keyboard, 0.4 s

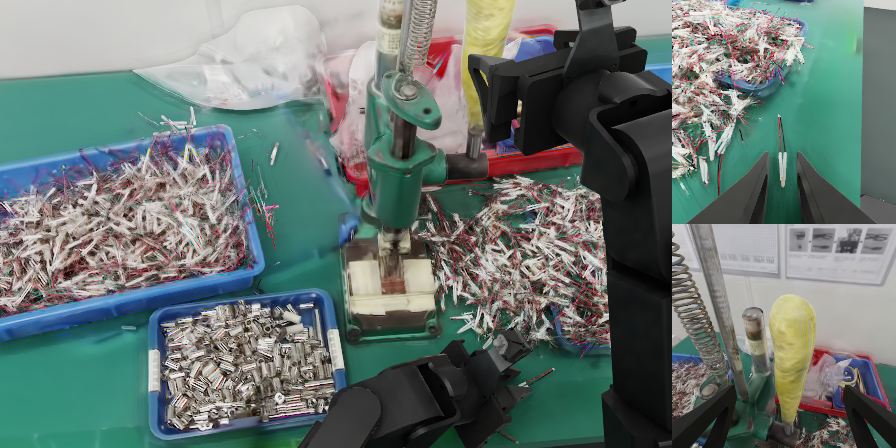R 155 422 478, -35 26 90, 93 0 36, 80. L 204 784 340, 79 50 35, 41 -1 -91, 21. Camera 803, 0 81 58, 100 0 0

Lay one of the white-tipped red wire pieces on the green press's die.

R> x1 L> d3 f9 x1
